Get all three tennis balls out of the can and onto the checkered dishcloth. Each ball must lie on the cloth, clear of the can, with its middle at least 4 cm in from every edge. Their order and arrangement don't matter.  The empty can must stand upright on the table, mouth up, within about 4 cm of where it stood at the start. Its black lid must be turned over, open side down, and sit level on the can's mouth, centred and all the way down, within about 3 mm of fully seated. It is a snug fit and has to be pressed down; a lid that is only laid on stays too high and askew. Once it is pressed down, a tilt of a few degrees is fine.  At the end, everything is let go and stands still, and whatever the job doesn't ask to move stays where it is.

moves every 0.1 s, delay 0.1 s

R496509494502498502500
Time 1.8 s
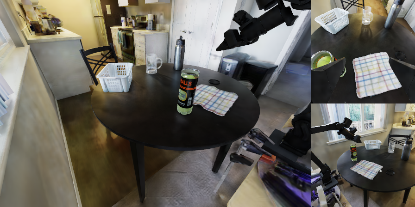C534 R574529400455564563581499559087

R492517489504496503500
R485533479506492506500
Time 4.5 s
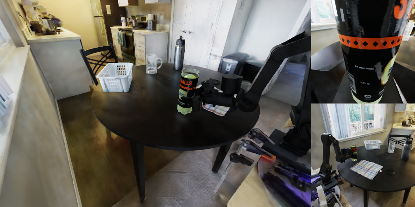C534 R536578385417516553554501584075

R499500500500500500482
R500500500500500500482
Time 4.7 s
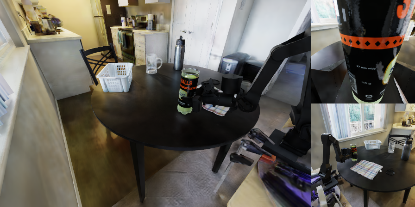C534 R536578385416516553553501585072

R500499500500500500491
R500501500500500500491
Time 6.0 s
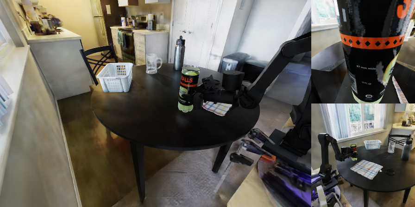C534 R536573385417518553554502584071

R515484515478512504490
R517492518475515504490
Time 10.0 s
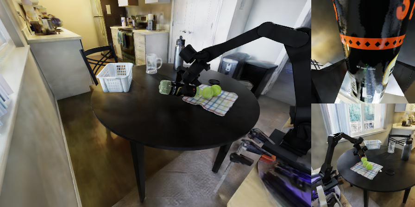C534 R529585410456584532505538407071

hold
hold
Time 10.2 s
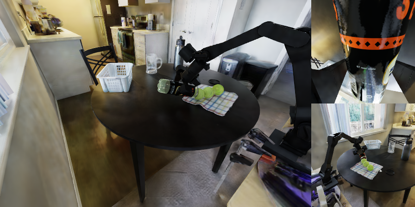C534 R527584410455583532504537407071

hold
R500502500
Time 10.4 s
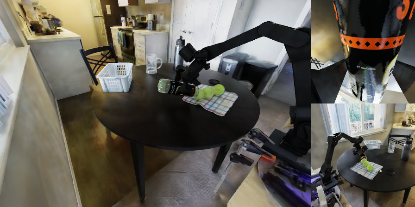C534 R528584410455583531504537407071

hold
hold
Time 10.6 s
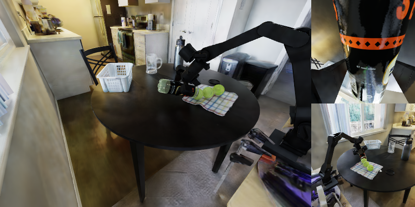C534 R528584410455584531504537407071

hold
hold
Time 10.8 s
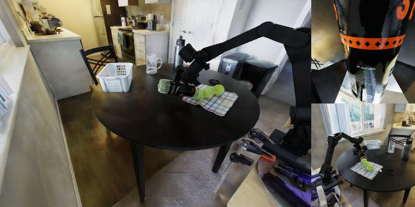C534 R528584410455584531504537407071

R496490499
R493479498500499500490
R492472495506492500490
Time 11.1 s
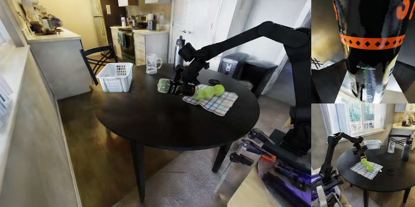C534 R527582410455584531505537407071

R493470493511487499490
R497479491518481498490
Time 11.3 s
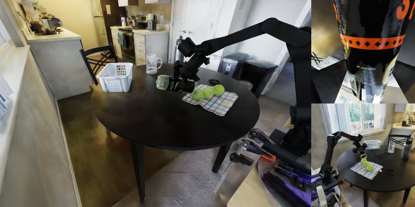C534 R525575408452582532514543411071

R501486489521477498490
R505494488526475496490
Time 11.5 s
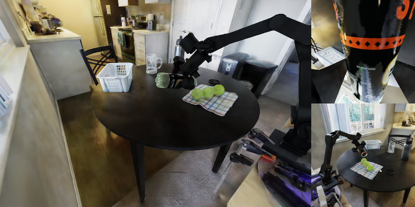C534 R524572406447577535527555421071

R506495487529474495490
R507497486532474494490
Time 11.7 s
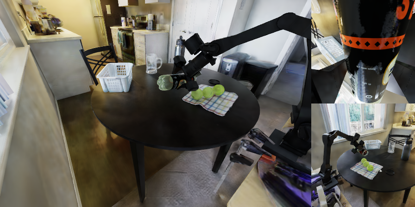C534 R525571404444573538539564434071

R508498486533474493490
R508498486534476493490
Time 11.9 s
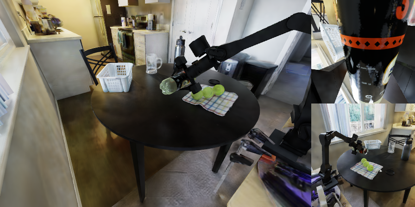C534 R527570401438567542552574458071

R508497486535477493490
R507497486536479492490
